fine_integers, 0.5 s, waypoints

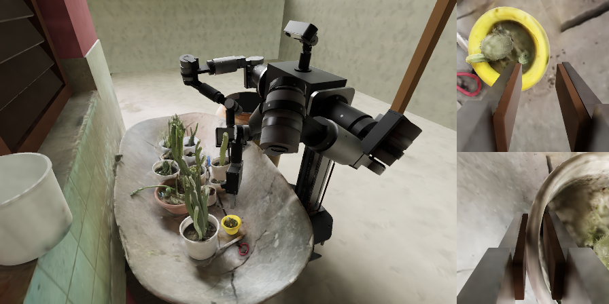R 332 33 156, 22 67 -71, 97 -21 10, 9. L 401 238 115, 15 25 -96, -48 -83 -29, 20. Camera 630 815 791, -28 -78 -56, -94 34 0
33210,3327,15565,-19811,-16629,-9036,897,40142,23753,11487,-27532,7443,-1172,2005

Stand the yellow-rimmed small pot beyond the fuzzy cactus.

33196,3321,15556,-19802,-16646,-9035,0,40467,24753,6614,-27511,7470,-1146,2011
